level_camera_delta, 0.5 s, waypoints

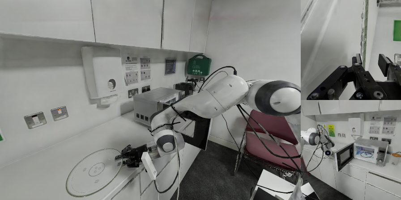R -164 492 480, -94 33 -7, -33 -94 -3, 35. Camera 548, 0 32 95, 100 0 0

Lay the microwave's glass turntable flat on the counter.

R503511501500500499501
